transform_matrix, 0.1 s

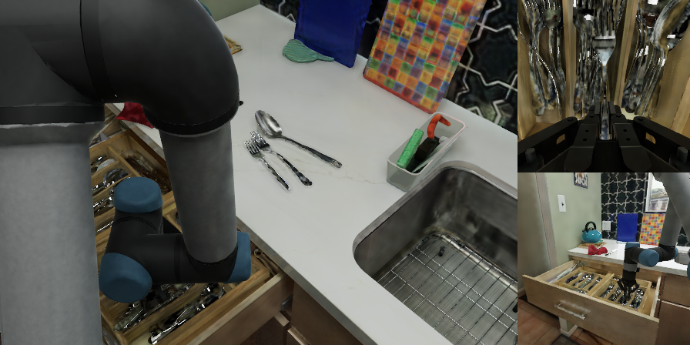R 407 19 -128, -4 13 -99, -92 -39 -1, 7. Camera -130 -3 716, 66 -27 -70, -38 -92 0
matrix: 0.386 -0.921 -0.044 0.407 -0.912 -0.389 0.130 0.019 -0.137 -0.010 -0.991 -0.128; gripper: 0.007

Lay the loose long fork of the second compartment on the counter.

matrix: 0.387 -0.921 -0.044 0.407 -0.912 -0.389 0.130 0.020 -0.137 -0.010 -0.991 -0.121; gripper: 0.000
